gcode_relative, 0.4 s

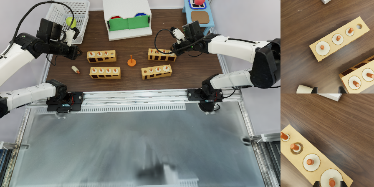R 265 -233 102, 54 37 -76, 57 -82 0, 23. L 203 294 162, 51 -27 -82, -47 -88 0, 23. Camera -291 -23 746, 39 -1 -92, -3 -100 0

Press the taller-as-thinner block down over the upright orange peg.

T1 G91 G1 X-17.8 Y10.2 Z3.8 A-0.4 B1.1 C10.5 S30.1
T2 G91 G1 X-5.3 Y-42.5 Z-4.9 A-1.3 B-2.7 C-8.9 S23.7
